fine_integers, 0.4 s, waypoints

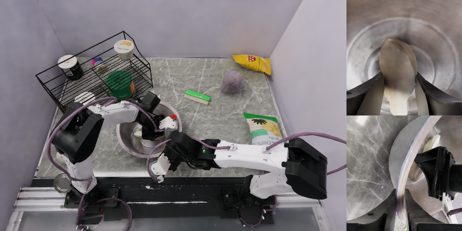R 168 12 101, 23 61 -76, 59 53 61, 15. L 271 73 21, -3 -43 -90, -100 2 2, 44. Camera -123 8 861, 51 -2 -86, -1 -100 2
16818,1205,10122,10553,27504,10913,1467,27143,7345,2090,19450,-19855,4223,4407

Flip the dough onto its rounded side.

16805,1220,10123,10547,27518,10936,684,28462,6217,8261,19718,-17063,7113,4176
